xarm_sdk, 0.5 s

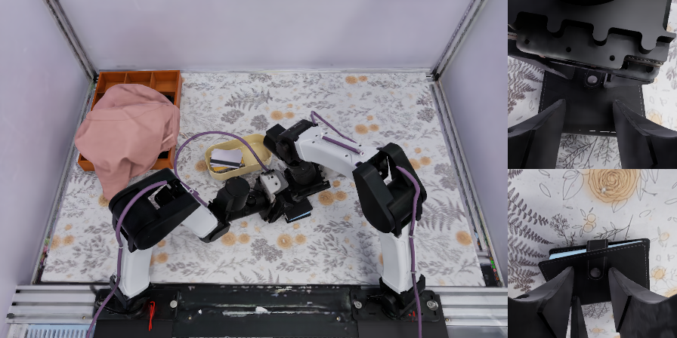R 288 -96 35, 6 -31 -95, -97 -23 1, 36. L 270 -58 37, 42 -86 -28, -90 -44 1, 47. Camera -173 8 964, 50 2 -87, 1 -100 -2
right.set_servo_cartesian([288.3, -96.0, 35.2, 179.4, -18.1, -76.6])
right.set_gripper_position(361)
left.set_servo_cartesian([269.6, -57.9, 37.3, 178.3, -74.0, -62.1])
left.set_gripper_position(472)

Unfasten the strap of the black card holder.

right.set_servo_cartesian([283.9, -98.3, 24.4, 178.3, -18.1, -76.2])
right.set_gripper_position(93)
left.set_servo_cartesian([265.9, -54.3, 26.9, 177.2, -73.0, -60.5])
left.set_gripper_position(473)
